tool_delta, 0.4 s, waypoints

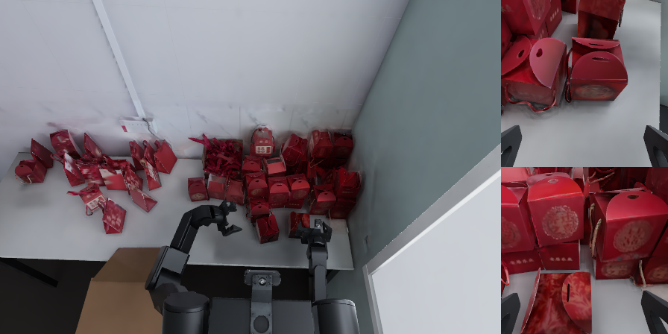R 294 1205 544, 4 37 93, 100 1 -5, 99. L -34 1224 569, 79 59 15, 25 -8 -96, 99. Camera 1385, 2 82 57, 100 -2 0

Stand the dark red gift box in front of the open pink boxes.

R500500500500500500499 L499513572485493506500
